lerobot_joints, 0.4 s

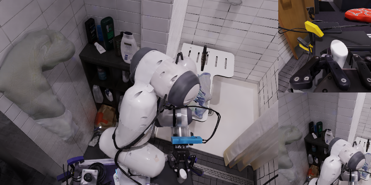R joints -34 13 -20 -158 -44 111 -10, -39 -230 69, -91 8 -41, 9 100 1, 33. Camera -264 -2 1054, 59 -6 -80, -11 -99 0
{"j1.pos": -34.1, "j2.pos": 12.7, "j3.pos": -19.5, "j4.pos": -158.4, "j5.pos": -43.8, "j6.pos": 110.7, "j7.pos": -10.4, "grip.pos": 39}

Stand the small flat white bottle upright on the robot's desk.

{"j1.pos": -34.2, "j2.pos": 13.4, "j3.pos": -19.6, "j4.pos": -158.0, "j5.pos": -44.1, "j6.pos": 111.3, "j7.pos": -9.9, "grip.pos": 86}
